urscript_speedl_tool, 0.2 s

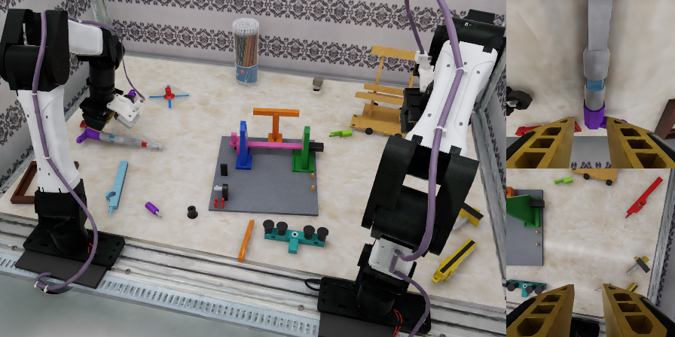R 302 506 614, 3 91 41, 100 -1 -6, 25. L -395 703 881, -25 97 5, -24 -1 -97, 29. Camera 755, 0 70 71, 100 1 0

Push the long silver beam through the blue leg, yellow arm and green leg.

speedl(in_tool([0.000, 0.000, 0.000, 0.00, 0.00, 0.00]), a=5) # right
rq_move(186) # right
speedl(in_tool([-0.006, 0.013, 0.019, -0.02, -0.02, 0.01]), a=5) # left
rq_move(174) # left
